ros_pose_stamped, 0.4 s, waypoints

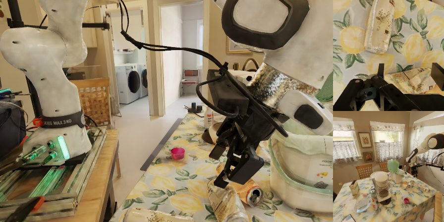R 397 -310 162, -38 29 -88, 22 95 22, 71. Camera 260 -633 383, 12 96 -27, 99 -14 -4
pose: {position: {x: 0.3974, y: -0.3097, z: 0.1624}, orientation: {x: -0.085, y: -0.965, z: -0.131, w: 0.209}}
gripper: {position: 0.0707}

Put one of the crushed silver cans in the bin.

pose: {position: {x: 0.3638, y: -0.3245, z: 0.1255}, orientation: {x: -0.168, y: -0.945, z: -0.082, w: 0.267}}
gripper: {position: 0.0708}
